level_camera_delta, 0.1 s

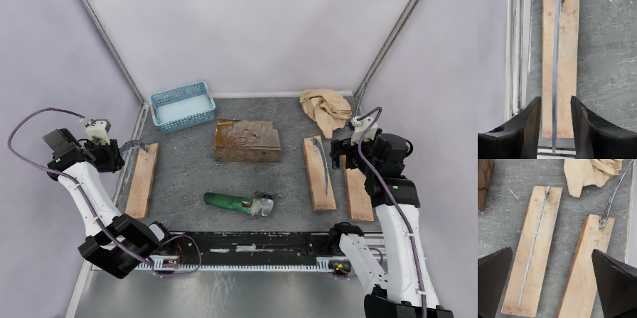R 330 608 372, -6 47 88, 97 -19 17, 86. L -442 640 359, -6 74 67, 100 3 6, 30. Camera 855, -3 87 49, 100 3 0

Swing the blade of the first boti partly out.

R500500500 L502505496504500499499
